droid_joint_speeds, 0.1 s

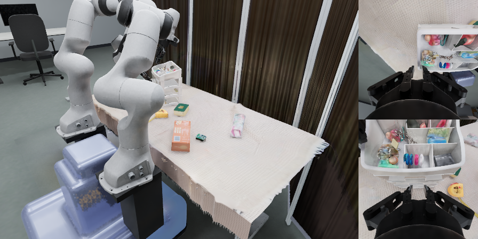R joints 26 38 38 -99 -66 116 76, 451 262 154, 51 -22 -83, -42 -91 -2, 33. L joints 6 24 -3 -92 11 94 -21, 574 332 252, -36 15 -92, -40 -92 1, 25. Camera -357 -892 650, 59 64 -49, 73 -68 0

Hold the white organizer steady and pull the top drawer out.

[0.10, 0.08, -0.05, 0.14, -0.04, -0.10, 0.00, 0.60, 0.00, 0.00, 0.00, 0.00, 0.00, 0.00, 0.00, 0.71]
